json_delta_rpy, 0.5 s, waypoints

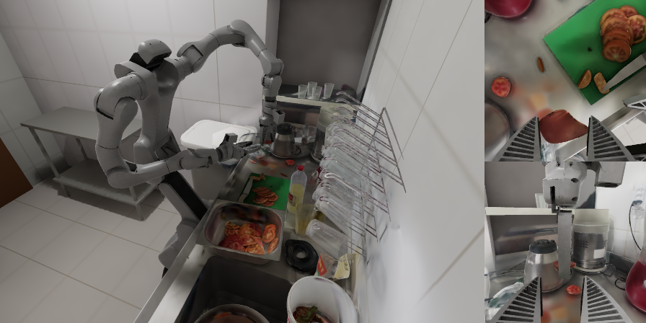R 337 258 227, 48 86 -17, 87 -49 1, 57. L 390 338 220, 0 0 -100, -56 -83 0, 68. Camera 656 -802 878, -28 77 -56, 94 34 0

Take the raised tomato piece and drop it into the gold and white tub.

{"right": {"position": {"x": 50.1, "y": 84.0, "z": -14.2}, "rotation": {"roll": -0.6, "pitch": -0.4, "yaw": -0.5}, "grip": 0.48}, "left": {"position": {"x": 0.1, "y": 0.1, "z": 0.0}, "rotation": {"roll": -0.1, "pitch": 0.1, "yaw": 0.0}, "grip": 0.56}}
